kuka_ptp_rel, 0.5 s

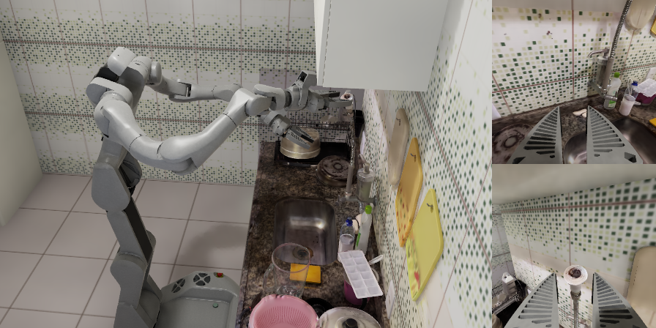R joints 7 -42 -57 -96 87 -37 -18, 782 17 660, 81 54 -22, 56 -83 -1, 63. L joints 65 50 7 -110 -54 38 2, 687 263 317, 86 -28 -42, -31 -95 1, 46. Camera 614 -1548 1431, -9 82 -56, 99 11 0

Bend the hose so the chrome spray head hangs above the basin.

R: PTP_REL {A1 0.63, A2 2.03, A3 -0.95, A4 2.95, A5 -1.42, A6 0.57, A7 1.14}
R: GRIP(64.3)
L: GRIP(47.7)
